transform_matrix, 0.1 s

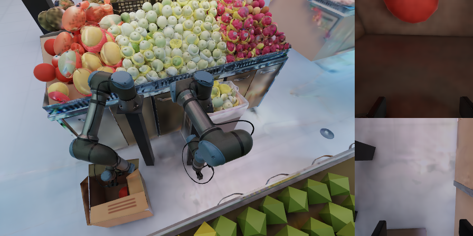R -338 -214 655, 0 -1 -100, -94 -33 0, 87. L -249 485 329, 31 7 -95, -20 98 1, 88. Camera -745 -70 1891, 59 -1 -80, -1 -100 0
right matrix: 0.332 -0.943 0.000 -0.338 -0.943 -0.332 -0.005 -0.214 0.005 0.002 -1.000 0.655; gripper: 0.087
left matrix: -0.931 -0.195 0.307 -0.249 -0.184 0.981 0.066 0.485 -0.314 0.005 -0.949 0.329; gripper: 0.088

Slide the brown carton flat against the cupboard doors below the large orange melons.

right matrix: 0.332 -0.943 -0.001 -0.338 -0.943 -0.332 -0.005 -0.214 0.005 0.003 -1.000 0.655; gripper: 0.088
left matrix: -0.928 -0.195 0.318 -0.239 -0.184 0.981 0.065 0.485 -0.324 0.002 -0.946 0.329
